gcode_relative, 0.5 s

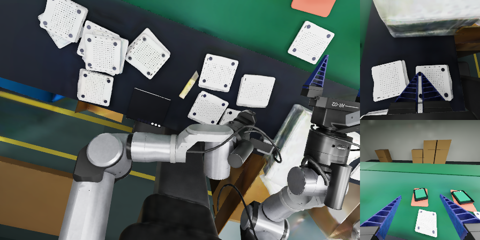R 538 -216 231, 95 15 -27, 16 -99 0, 103. L 260 -158 45, 0 -57 -82, -100 0 0, 10. Camera 544 185 767, -43 -15 -89, 32 -95 0

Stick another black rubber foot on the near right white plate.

T2 G91 G1 X1.7 Y-4.9 Z-3.1 A0.1 B-0.1 C0.0 S1.9
